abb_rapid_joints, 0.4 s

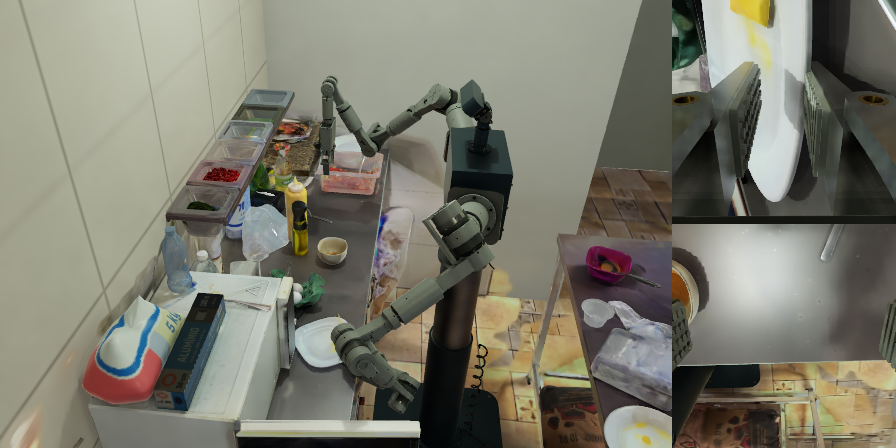R joints -54 75 121 -106 19 148 -1, 456 -425 293, 0 -2 -100, -3 -100 2, 81. L joints 40 60 57 -98 67 81 -60, 300 279 24, 63 -62 -47, -33 33 -88, 19. Camera 146 1552 1404, 12 -82 -56, -99 -14 0
T_ROB_R: MoveAbsJ [-54.0,75.5,120.7,-105.9,19.2,148.5,-1.2], vmax, fine, tool0;
T_ROB_R: g_MoveTo 80.6;
T_ROB_L: MoveAbsJ [40.4,60.0,56.7,-97.9,66.6,81.1,-60.0], vmax, fine, tool0;
T_ROB_L: g_MoveTo 19.3;

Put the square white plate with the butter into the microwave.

T_ROB_L: MoveAbsJ [40.5,60.0,56.7,-97.8,66.6,81.0,-60.0], vmax, fine, tool0;
T_ROB_L: g_MoveTo 4.9;
